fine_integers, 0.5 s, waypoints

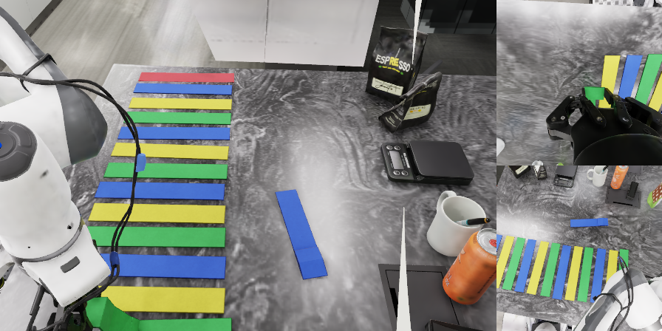R 276 -430 98, 0 3 -100, 15 99 3, 49. Camera 472 -766 711, 11 71 -70, 99 -14 1
27593,-43017,9815,-2284,-31282,-490,4918

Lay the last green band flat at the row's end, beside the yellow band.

22640,-42335,4315,-2156,-31296,16,955
